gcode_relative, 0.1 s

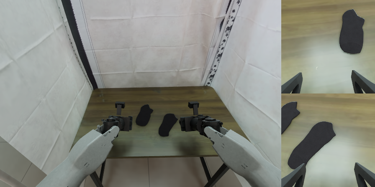R 632 -180 135, 73 14 -67, 15 -99 -4, 71. L 634 159 131, 72 -11 -68, -11 -99 4, 71. Base. Camera 155 58 720, 77 1 -64, 1 -100 -1

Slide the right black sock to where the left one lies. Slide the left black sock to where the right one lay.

T1 G91 G1 X11.2 Y1.4 Z-3.6 A0.6 B-0.8 C1.4 S63.0
T2 G91 G1 X10.1 Y-4.6 Z-6.5 A-0.1 B-0.4 C-1.1 S63.6
M100 (base) 0.3 0.3 0.0
